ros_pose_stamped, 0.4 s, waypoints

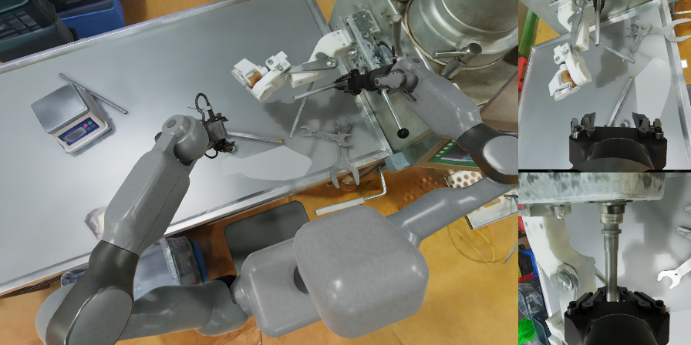R 589 -405 277, 55 30 -78, -82 -1 -58, 19. L 465 59 432, 34 -40 -85, -93 1 -38, 69. Camera 115 85 1212, 24 -8 -97, -33 -94 0
right_pose: {position: {x: 0.5886, y: -0.4050, z: 0.2768}, orientation: {x: -0.703, y: 0.629, z: -0.109, w: 0.314}}
right_gripper: {position: 0.0193}
left_pose: {position: {x: 0.4650, y: 0.0591, z: 0.4321}, orientation: {x: 0.648, y: -0.711, z: 0.273, w: 0.007}}
left_gripper: {position: 0.0688}

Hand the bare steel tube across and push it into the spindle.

right_pose: {position: {x: 0.5926, y: -0.4131, z: 0.2716}, orientation: {x: -0.700, y: 0.634, z: -0.120, w: 0.305}}
right_gripper: {position: 0.0001}
left_pose: {position: {x: 0.4648, y: 0.0591, z: 0.4319}, orientation: {x: 0.648, y: -0.711, z: 0.273, w: 0.007}}
left_gripper: {position: 0.0697}
